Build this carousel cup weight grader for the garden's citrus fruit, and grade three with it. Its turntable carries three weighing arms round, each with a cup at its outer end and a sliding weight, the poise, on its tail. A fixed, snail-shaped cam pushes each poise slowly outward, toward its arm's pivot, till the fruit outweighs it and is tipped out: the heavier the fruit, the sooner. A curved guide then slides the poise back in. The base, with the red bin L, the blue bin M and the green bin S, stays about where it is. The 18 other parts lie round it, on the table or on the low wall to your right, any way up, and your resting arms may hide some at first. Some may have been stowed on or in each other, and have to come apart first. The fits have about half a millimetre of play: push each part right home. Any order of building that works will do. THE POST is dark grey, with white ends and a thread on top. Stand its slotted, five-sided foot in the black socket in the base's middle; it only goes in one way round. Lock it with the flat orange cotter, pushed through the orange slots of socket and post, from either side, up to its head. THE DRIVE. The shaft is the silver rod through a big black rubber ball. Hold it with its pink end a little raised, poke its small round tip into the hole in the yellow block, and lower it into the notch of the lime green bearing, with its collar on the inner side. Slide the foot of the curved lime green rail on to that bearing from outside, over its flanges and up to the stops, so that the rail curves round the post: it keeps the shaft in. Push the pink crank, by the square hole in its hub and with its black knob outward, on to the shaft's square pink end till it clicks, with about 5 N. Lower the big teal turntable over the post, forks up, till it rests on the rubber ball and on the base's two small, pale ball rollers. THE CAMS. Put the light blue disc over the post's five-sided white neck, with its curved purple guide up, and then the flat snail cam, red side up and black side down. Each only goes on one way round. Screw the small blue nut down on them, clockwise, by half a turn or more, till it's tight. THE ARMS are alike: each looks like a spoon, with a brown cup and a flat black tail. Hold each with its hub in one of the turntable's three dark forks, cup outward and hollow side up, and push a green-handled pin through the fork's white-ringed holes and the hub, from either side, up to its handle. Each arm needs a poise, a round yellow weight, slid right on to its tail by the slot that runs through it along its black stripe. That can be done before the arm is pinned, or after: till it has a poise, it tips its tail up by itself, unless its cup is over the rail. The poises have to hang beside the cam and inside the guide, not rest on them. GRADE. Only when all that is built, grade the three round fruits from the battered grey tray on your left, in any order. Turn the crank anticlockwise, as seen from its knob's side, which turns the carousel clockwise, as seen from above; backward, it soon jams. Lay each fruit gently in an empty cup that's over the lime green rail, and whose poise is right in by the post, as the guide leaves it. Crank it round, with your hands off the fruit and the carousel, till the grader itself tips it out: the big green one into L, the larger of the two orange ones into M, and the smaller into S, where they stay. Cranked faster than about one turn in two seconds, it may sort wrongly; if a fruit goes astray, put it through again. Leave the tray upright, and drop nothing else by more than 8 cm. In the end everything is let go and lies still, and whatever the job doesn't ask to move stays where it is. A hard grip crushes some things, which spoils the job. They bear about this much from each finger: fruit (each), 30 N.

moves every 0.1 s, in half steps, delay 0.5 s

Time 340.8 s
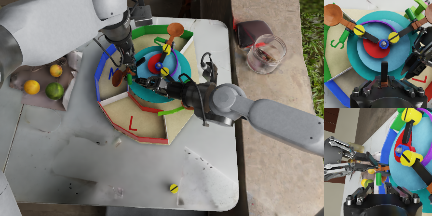C569 R477693346417540540546588508022e612635269 L478693357512599503516501401018e428577285

L492450500498500502500
L492422506
L495414510
L498410508
L498412508
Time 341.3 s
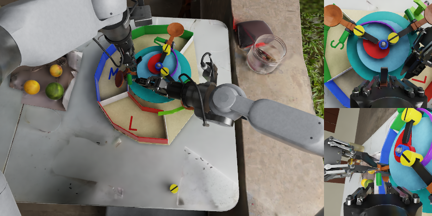C569 R477693346417540540546588508022e612635269 L478692356513599502516500401022e428576284

L496446508
L496482508
L496502502
L496502500
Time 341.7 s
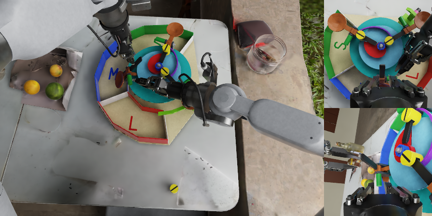C569 R478693346417540540546588508021e612635269 L478678356513599501516499401022e428572280

L496502500
L496502500
hold
hold
